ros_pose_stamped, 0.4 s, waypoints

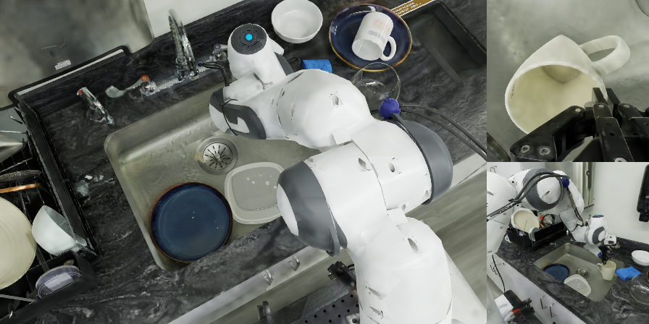R 687 -99 -19, 18 -13 -98, 39 92 -5, 6. Camera 154 196 999, 34 -17 -92, -45 -89 0
pose: {position: {x: 0.6874, y: -0.0987, z: -0.0187}, orientation: {x: 0.194, y: 0.975, z: -0.046, w: 0.099}}
gripper: {position: 0.0065}

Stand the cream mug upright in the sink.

pose: {position: {x: 0.6871, y: -0.0978, z: -0.0318}, orientation: {x: 0.194, y: 0.975, z: -0.046, w: 0.093}}
gripper: {position: 0.0000}
